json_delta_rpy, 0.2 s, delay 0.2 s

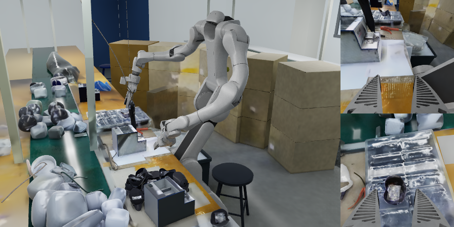R 412 -622 158, 34 3 -94, -9 -99 -6, 96. L 331 -1 79, -8 -74 -67, -100 5 6, 90. Camera 873 1625 916, -32 -88 -34, -94 34 0

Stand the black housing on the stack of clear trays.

{"right": {"position": {"x": -0.1, "y": 0.1, "z": 0.1}, "grip": 0.82}}
